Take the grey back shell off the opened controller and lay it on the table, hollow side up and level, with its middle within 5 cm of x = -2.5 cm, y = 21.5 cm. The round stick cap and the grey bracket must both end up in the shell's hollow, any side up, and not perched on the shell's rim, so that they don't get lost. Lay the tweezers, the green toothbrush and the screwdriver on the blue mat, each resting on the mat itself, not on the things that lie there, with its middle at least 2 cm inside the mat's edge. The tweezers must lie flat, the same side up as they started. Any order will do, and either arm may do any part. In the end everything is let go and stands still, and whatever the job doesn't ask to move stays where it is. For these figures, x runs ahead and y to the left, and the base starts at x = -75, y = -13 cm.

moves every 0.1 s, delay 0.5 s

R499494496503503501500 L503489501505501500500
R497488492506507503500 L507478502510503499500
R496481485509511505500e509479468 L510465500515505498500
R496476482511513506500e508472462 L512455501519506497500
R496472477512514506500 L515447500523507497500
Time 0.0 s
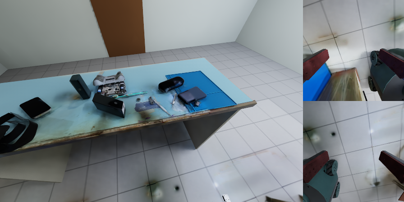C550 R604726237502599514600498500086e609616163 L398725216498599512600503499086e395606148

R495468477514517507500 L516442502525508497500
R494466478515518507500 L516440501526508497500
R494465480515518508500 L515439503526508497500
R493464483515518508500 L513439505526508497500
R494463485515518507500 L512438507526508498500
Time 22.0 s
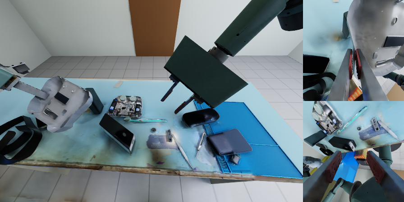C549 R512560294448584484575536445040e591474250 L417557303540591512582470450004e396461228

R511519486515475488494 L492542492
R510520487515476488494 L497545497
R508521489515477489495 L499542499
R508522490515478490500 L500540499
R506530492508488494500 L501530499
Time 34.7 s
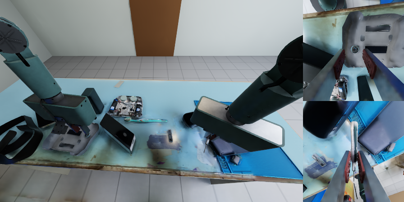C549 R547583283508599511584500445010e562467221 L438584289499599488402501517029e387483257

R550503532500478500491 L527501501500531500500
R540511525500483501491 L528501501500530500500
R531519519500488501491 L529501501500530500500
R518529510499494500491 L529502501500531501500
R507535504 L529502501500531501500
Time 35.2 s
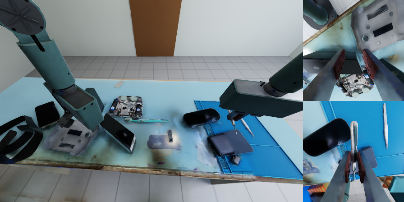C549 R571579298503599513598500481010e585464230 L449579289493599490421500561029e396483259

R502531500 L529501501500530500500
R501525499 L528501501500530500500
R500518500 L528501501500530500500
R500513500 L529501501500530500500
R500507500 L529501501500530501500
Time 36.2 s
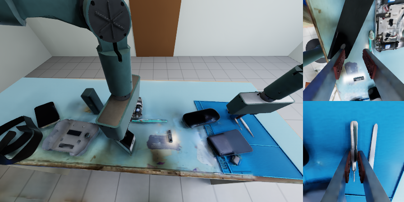C549 R588598308500599514600500504010e602474248 L481579291488599504531499595029e422493263

L529501500500530500500
L529501501500530500500
L528503501500530500500
L526505500500530500500
L522507500500528500500
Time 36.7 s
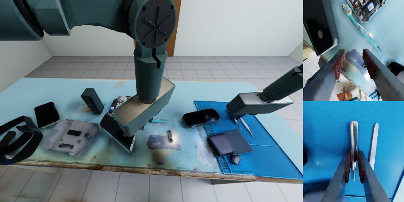C549 R588599308500599514600500504010e602475248 L496579292492599511578500562029e432498263

L518509500500526500500
L515521500500515500500
L513531500500503500500
L507527499
L502520499
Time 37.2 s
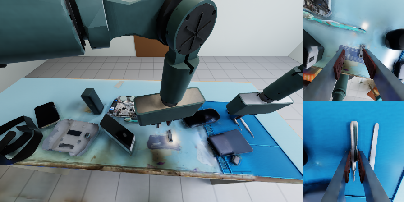C549 R588599308500599514600500504010e602475248 L509581292498599514599500516029e440504262

L500510500
L500502500
hold
hold
R500500500501500500514 L501505497500498500500
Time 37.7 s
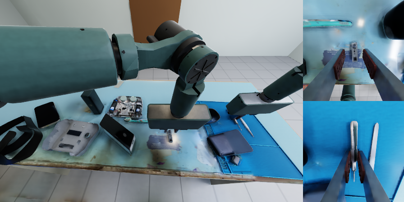C549 R588599308499599514600500504010e602475248 L516592292500599514600500498029e445511262

R500500500501500500511 L502511493500496500500
R500491499500500500505 L502512495
R500483500 L501512498
R500473501 L500510500
R500466501 L500508500
R500467501 L500504500500500500472
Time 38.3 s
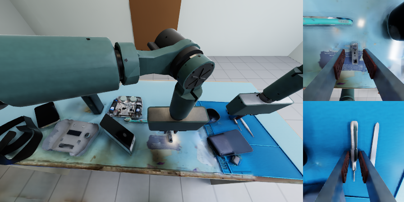C549 R588599308499599514600500504019e602474248 L516595291500599514600500500029e445512263

R500470500 L500501500500500500472
R500478500 L500500500500500500486
R500485501 L500500500500500500489
R500493500 L500500500500500500489
R500498500 L501500500500500500489
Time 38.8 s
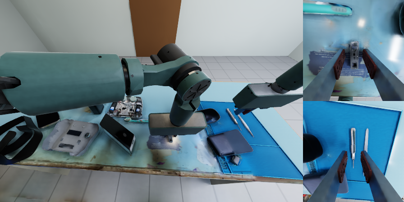C549 R588585308500599514600500504021e602470242 L516600291500599514600500501015e446514263

hold
hold
hold
hold
R489500500500495501500 L500489500
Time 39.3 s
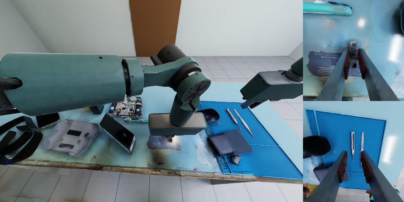C549 R588579308500599514600500504021e601467238 L516600291500599514600500502013e446514263

R478500500501491501500 L500478500
R464500499502485501500 L497466500
R453500498502480502500 L494458500
R445501498502477502500 L483461501501501500490
R440501498502475503500 L473468501
R438501498502474503500 L458480502500502499490
R439501497502474502500 L448490502500503499490
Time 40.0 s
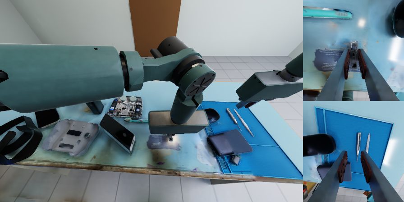C549 R582578308497599515599501514021e600467238 L516595290499599514600500501013e445511262

R438501497503474502500 L442494503
R438501498503474503500 L441497503500502500490
R438501498502474503504 L441498503500503500490
R438501497502474503500 L440498502500503500490
R438502496502474502500 L440498502
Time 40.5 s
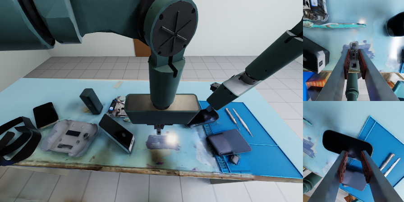C549 R551579308486598515583503556021e594470243 L501580290500599513600500498013e430499263

R438501497502474502500 L440498502500502499490
R441503497502474503500 L440498502500503499490
R446505497502475503500 L441498502501502499490
R461514497502484502500 L441499502501502500490
R474521497501492501500 L441499502500502500490
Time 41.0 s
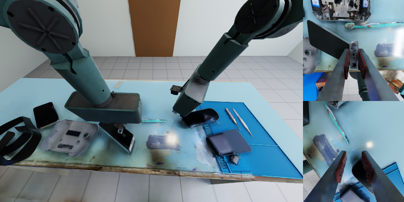C549 R519579307475596511546502589024e583478252 L470579291500599513600501493013e400493265

R488520499500496500500 L441499501500502499490
R496517499 L442500501500502499490
R499509500 L451505501500502500490
R500503500 L459510501
L475518500
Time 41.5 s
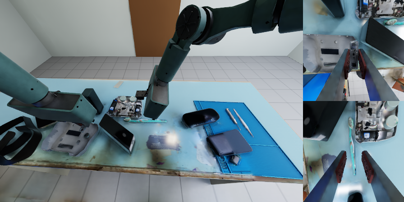C549 R491584306468595502507500600024e569490260 L436579292502599513599500487013e367496258

L489525500
L497525500
L499521500
L500516500
L500513500
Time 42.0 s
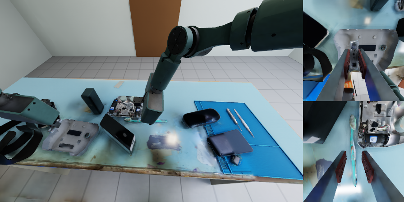C549 R490588306468595502506500600025e567494262 L412583293502599514599500485013e348504249

L500507500
hold
hold
hold
R503507499 L500499501500501500514
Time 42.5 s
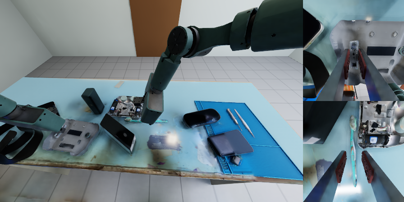C549 R490588306468595502506500600025e567494261 L411593293502599514599500484013e346508250

R507516499500499500500 L500499501500501500511
R507519499 L500489500500500500505
R504519499500499500500 L500479500
R502515499 L501471501
R501511500 L501466501
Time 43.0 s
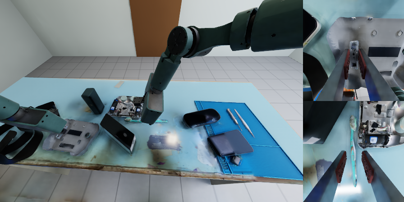C549 R490589306468595502506500600025e567494262 L411594293502599514599500484015e346509250

R500505500500500500475 L501472501
R500501500500500500475 L500481500
R500500500500500500489 L500490500
R501500500500500500489 L500497500
R501499500500500500489
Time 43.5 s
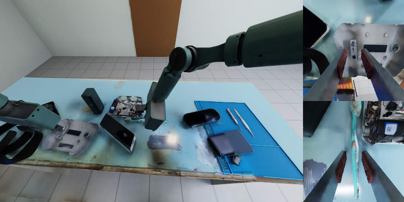C549 R492598306468595502504500600025e568497264 L411586293502599513599500485024e346506248

hold
R500489500
R500478500
R505465500
R510456500
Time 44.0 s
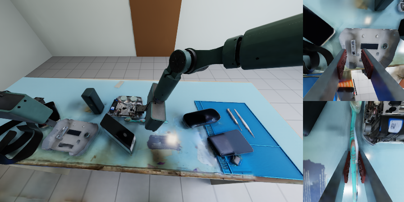C549 R492599306468595501504500600012e568497264 L411579293502599513599500485024e346503246

R523462501502507498490
R535472501502514496490
R550484501503518495490
R559493500503521495490
R564496500503522496490
R564497500503523497490
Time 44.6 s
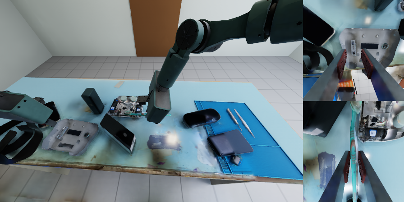C549 R496584306469595503506499600012e571489259 L411579293502599513599500484024e346503246

R563498500503523498490
R563498499502523498490
R563499499502524499490
R563499500502524500490
R563498499502524502490
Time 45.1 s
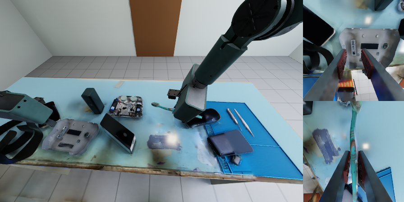C549 R524579305481597515540494591012e582473246 L411579293502599513599500484024e346503246

R563498499502525503490
R563499499502525503490
R563499499501525503490
R562500499501526505490
R561501499501527507490
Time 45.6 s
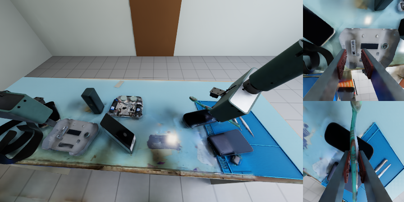C549 R561578304492596526578490561012e593465233 L411579293502599513599500484024e346503246

R549509498501521506490
R538516499501515504490
R521527499500508502490
R509534499
R502532498
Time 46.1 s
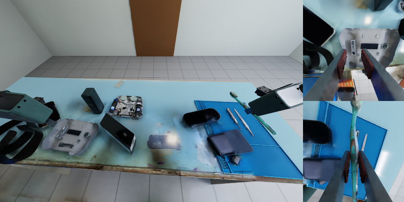C549 R594579303498595530598496518012e605463228 L411579293502599513599500484024e346503247

R501526499
R500518500
R500514500
R500507500
R499502499
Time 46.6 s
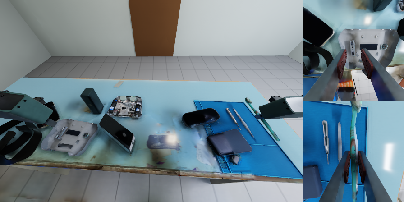C549 R605591303499595531600499504012e613466232 L411579293502599513599500484024e346503246

hold
hold
R500500500500500500514
R500500500500500500511
R500499500500500500505
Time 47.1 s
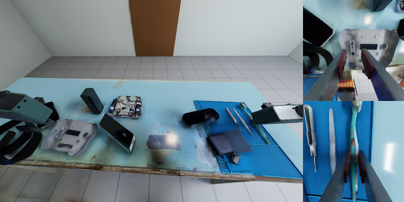C549 R605598303499595531600499504012e615470238 L411579293502599513599500484024e346503246

hold
hold
hold
R500492500
R500483500
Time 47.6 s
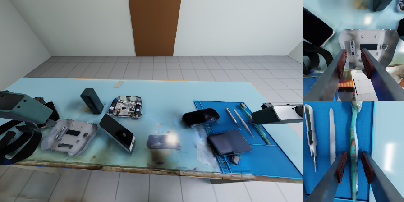C549 R605598303499595531600499504023e614469237 L411579293502599513599500484024e346503246

R500473500
R500467500
R500468501
R500470501
R501478501
R500485500
R500493500
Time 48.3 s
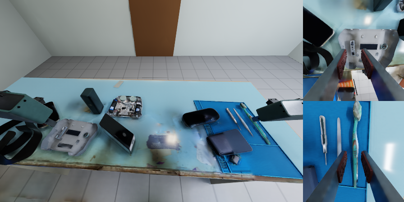C549 R604588302499595531600500505023e613466231 L411579293502599513599500484024e346503246

R500498501
hold
hold
hold
hold
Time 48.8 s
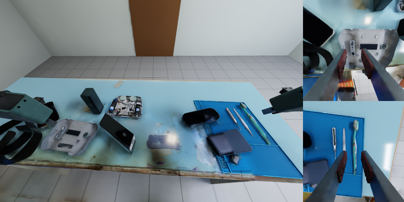C549 R604579302499595531600500505023e610462224 L411579293502599513599500484024e346503246

hold
hold
hold
hold
hold
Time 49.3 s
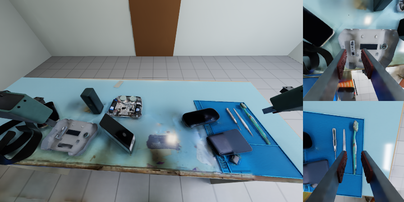C549 R604578303499595531600500504023e610462224 L411579293502599513599500484024e346503246

hold
hold
hold
hold
hold
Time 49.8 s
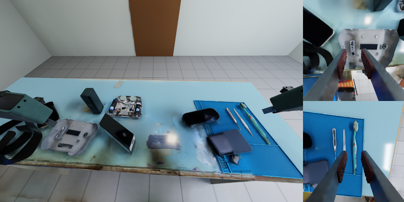C549 R604578303499595531600500504023e610462224 L411579293502599513599500484024e346503246

done
